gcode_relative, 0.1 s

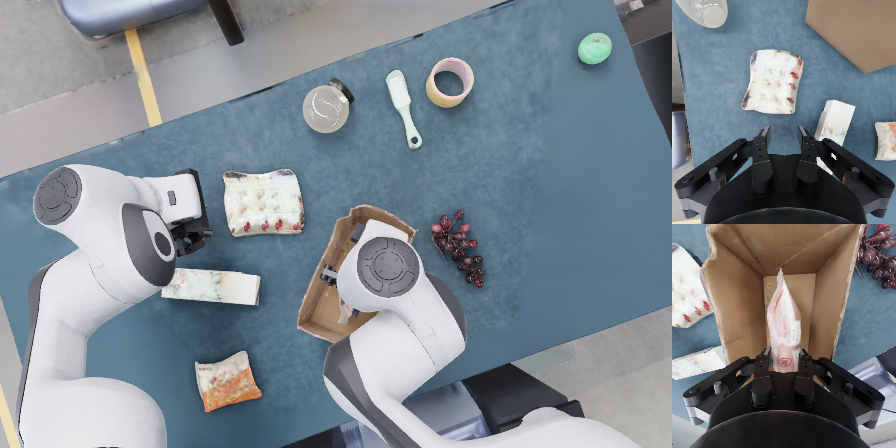R 416 30 125, -12 11 -99, -64 -77 -1, 37. L 620 260 117, -7 -20 -98, -100 6 6, 42. Camera 483 48 952, 7 -3 -100, -30 -95 0

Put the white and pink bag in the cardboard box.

T1 G91 G1 X0.3 Y0.2 Z-1.2 A0.0 B0.0 C0.0 S37.2
T2 G91 G1 X2.3 Y-1.0 Z-2.3 A0.1 B-0.3 C-0.5 S42.2
